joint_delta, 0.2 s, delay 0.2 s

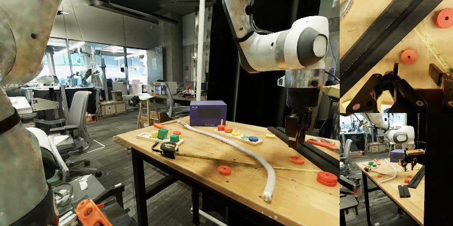R joints -22 34 10 -99 -9 134 -94, 660 -160 63, 1 -4 -100, -100 7 -2, 54. Camera 53 -282 267, 63 75 -21, 76 -64 -2

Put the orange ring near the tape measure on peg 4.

R486532507525517494469499
